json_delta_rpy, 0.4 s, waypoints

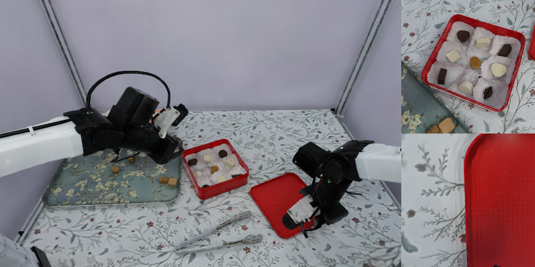R 186 -267 55, 1 1 -100, 91 42 1, 29. L 296 107 219, 51 -50 -70, -71 -71 -2, 39. Camera -160 14 667, 75 4 -66, 3 -100 -3

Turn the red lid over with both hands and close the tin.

{"right": {"position": {"x": -3.5, "y": -1.1, "z": -14.8}, "rotation": {"roll": -0.6, "pitch": 0.9, "yaw": -0.2}, "grip": 0.30}, "left": {"position": {"x": -7.6, "y": 1.5, "z": -3.8}, "rotation": {"roll": -0.2, "pitch": 1.4, "yaw": -0.6}}}
